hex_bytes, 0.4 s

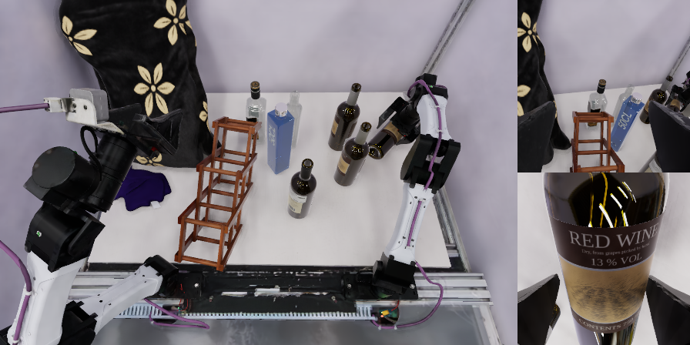R 445 921 677, -1 95 30, 70 23 -68, 84. L -198 431 375, 31 -16 94, 92 -19 -33, 84. Camera 968, -2 87 49, 100 3 0

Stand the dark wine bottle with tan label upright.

7F180480F7FF8037FA9D5800800800800800800000
